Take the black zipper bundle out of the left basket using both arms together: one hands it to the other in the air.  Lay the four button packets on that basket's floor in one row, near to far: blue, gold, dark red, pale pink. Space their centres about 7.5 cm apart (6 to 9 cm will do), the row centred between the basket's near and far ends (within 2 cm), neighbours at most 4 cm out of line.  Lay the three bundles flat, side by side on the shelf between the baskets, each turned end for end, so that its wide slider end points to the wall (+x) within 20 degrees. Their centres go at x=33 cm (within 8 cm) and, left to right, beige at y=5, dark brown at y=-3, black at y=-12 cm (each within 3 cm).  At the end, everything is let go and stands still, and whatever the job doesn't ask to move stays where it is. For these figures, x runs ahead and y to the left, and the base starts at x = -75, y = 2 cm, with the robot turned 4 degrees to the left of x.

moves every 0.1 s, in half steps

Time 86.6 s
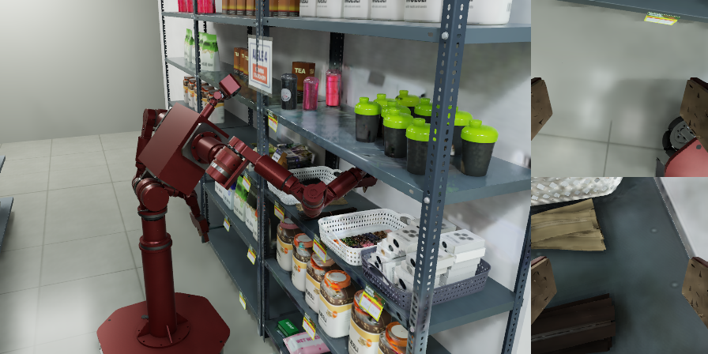C520 R591683704503576565599488509074e538659620 L414810849519597511549500413074e340709814 E470556

R463524394489516509500e453438373
R454524402489516513500e448432389
R452520411489514515500e450428409
R452514424491514515500e452432428
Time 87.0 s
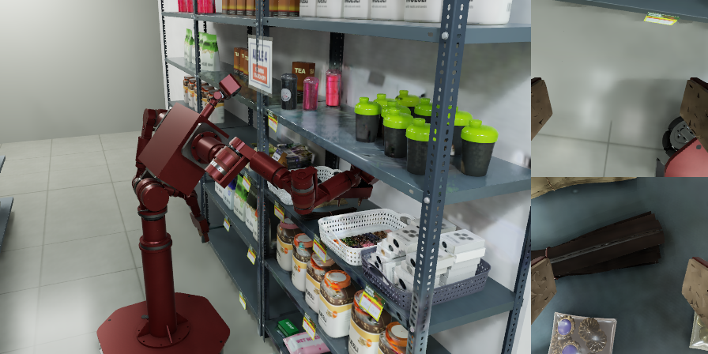C520 R581687685502581559600498498074e528646598 L414810849519597511549500413074e340709815 E470556

R459512440493514515500e459442444
R470508457495512512500e469456463
R482502474497506506500e480474478
R493502489e491492491
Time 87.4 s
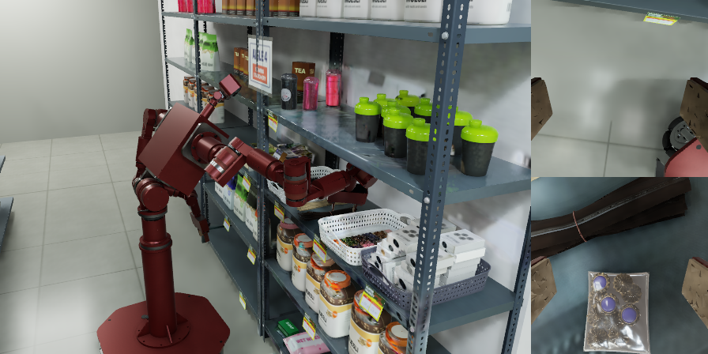C520 R576689677500583556599505491074e522637590 L414810849519597511549500413074e340709815 E470556

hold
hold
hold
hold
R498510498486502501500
